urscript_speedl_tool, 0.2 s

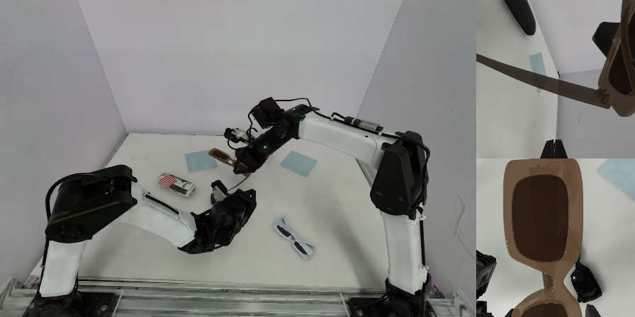R 13 484 518, -61 79 9, 41 22 88, 46. L 49 542 460, 45 18 87, 30 -95 5, 0. Camera 679, 1 66 76, 100 -1 0

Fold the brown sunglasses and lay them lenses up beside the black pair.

speedl(in_tool([0.000, 0.000, 0.000, 0.00, 0.00, 0.00]), a=5) # right
rq_move(154) # right
speedl(in_tool([0.121, -0.013, 0.010, -0.02, 0.02, -0.02]), a=5) # left
rq_move(255) # left
